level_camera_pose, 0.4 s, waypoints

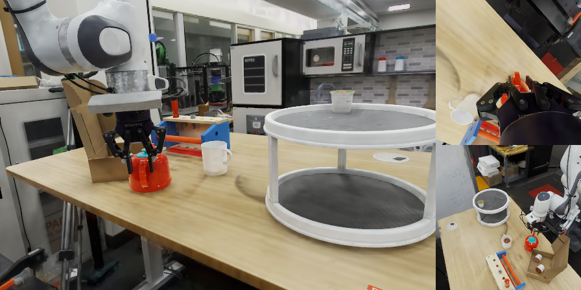R -191 212 631, 0 100 0, -100 0 -8, 45. Camera 288, -2 26 97, 100 6 0
R452553408500600500400500492045

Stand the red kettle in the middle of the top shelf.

R453554408500600500400500492000
